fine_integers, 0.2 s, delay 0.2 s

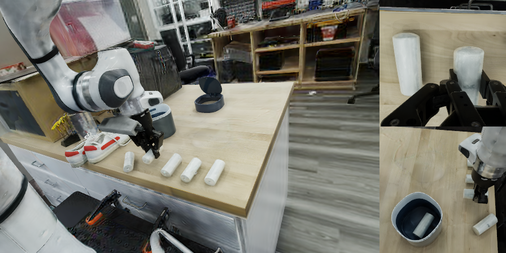R 380 53 43, 1 0 -100, 0 100 0, 30. Camera -21 -418 433, 71 52 -48, 48 -85 -22
37983,5262,4253,-25,31359,-53,2989

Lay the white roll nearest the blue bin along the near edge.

37525,4880,1672,-112,31379,36,11
